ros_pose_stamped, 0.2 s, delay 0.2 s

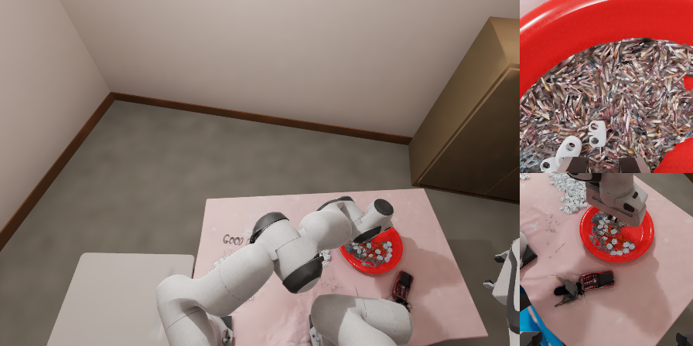R 113 -625 370, 21 24 -95, 74 -67 0, 78. L 350 -394 30, 0 1 -100, 30 -95 -1, 18. Camera -107 20 1199, 57 1 -82, -1 -100 -2
right_pose: {position: {x: 0.1127, y: -0.6246, z: 0.3698}, orientation: {x: -0.902, y: -0.401, z: -0.148, w: 0.066}}
right_gripper: {position: 0.0780}
left_pose: {position: {x: 0.3498, y: -0.3938, z: 0.0297}, orientation: {x: -0.988, y: -0.153, z: -0.001, w: 0.003}}
left_gripper: {position: 0.0175}

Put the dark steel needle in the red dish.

left_pose: {position: {x: 0.3493, y: -0.3919, z: 0.0327}, orientation: {x: -0.988, y: -0.155, z: 0.002, w: 0.002}}
left_gripper: {position: 0.0194}
